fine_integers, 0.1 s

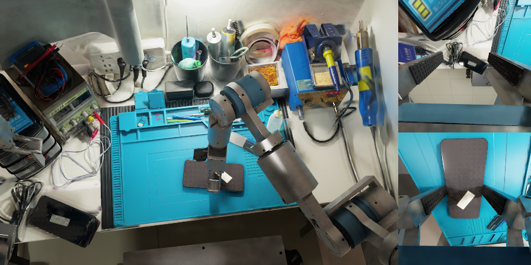R 397 -38 6, -1 1 -100, 98 -20 -1, 75. L 409 394 174, -2 -2 -100, -1 -100 2, 92. Camera 59 39 1000, 42 -5 -90, -11 -99 0
39670,-3811,599,-24298,-19754,30,7478,40895,39361,17431,31246,-201,-276,9194

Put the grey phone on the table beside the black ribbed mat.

39655,-3934,567,-24274,-19874,-40,6172,40890,39365,17421,31245,-204,-269,9194
